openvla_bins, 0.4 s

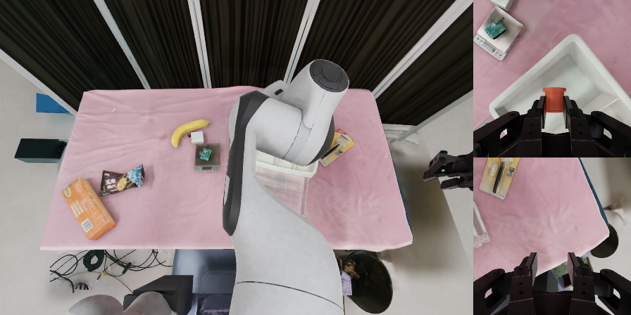R 482 53 505, -1 36 93, 88 44 -17, 35. L 106 -63 660, -13 22 97, 79 -56 24, 20. Camera 839, 0 -36 -93

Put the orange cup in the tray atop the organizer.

128 128 128 128 128 128 106 128 130 131 127 128 128 1
